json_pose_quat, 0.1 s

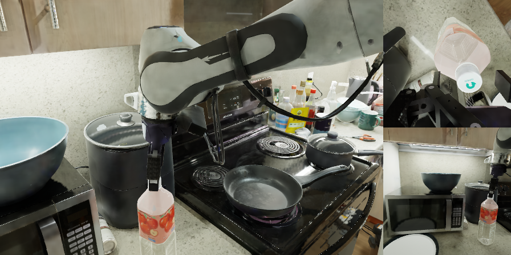R 516 12 249, 8 5 -100, -57 82 0, 71. Camera 138 440 619, 50 -78 -39, -84 -54 0
{"arm": {"position": [0.516, 0.012, 0.249], "rotation": [0.047, -0.296, 0.954, 0.014], "gripper": 0.071}}

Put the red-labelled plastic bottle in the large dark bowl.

{"arm": {"position": [0.517, 0.011, 0.243], "rotation": [0.048, -0.296, 0.954, 0.013], "gripper": 0.070}}
